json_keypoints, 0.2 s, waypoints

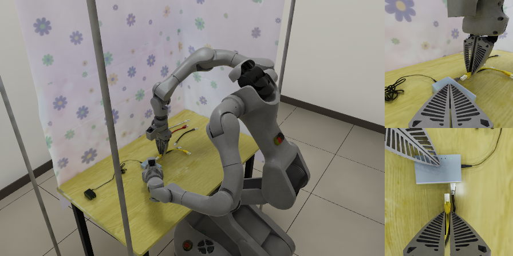R 434 77 33, 4 -2 -100, 100 -8 4, 8. L 416 197 39, 69 -63 -35, -67 -74 0, 0. Camera -584 1223 1241, 48 -67 -56, -82 -58 0
{"right": {"points": [429.1, 79.4, 152.5, 420.0, 77.7, 32.1, 447.9, 75.5, 33.3]}, "left": {"points": [333.5, 272.3, 81.1, 409.7, 189.3, 38.5, 423.2, 204.1, 38.5]}}

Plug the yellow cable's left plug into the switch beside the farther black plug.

{"right": {"points": [428.8, 86.2, 147.3, 423.6, 84.4, 27.0, 443.5, 82.8, 27.8]}, "left": {"points": [330.4, 273.5, 74.7, 406.0, 191.3, 29.8, 419.5, 206.1, 29.7]}}
